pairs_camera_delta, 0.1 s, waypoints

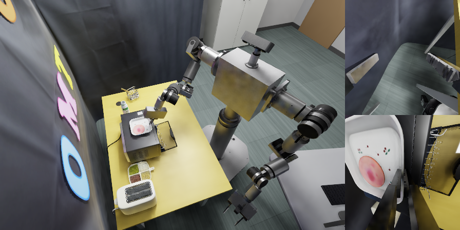R -160 59 1297, -37 66 65, 88 3 47, 4. L 346 611 1061, -55 80 22, -64 -58 50, 78. Base. Camera 1283, 0 -62 -79

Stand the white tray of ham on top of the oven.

R: position x=-7 y=+6 z=+4 rotation rx=+0.0 ry=-0.2 rz=+0.2 grip=-4 | L: position x=+0 y=+0 z=+0 rotation rx=+0.3 ry=-0.4 rz=+0.0 | base forward=+0 left=+0 turn_left=+0.0
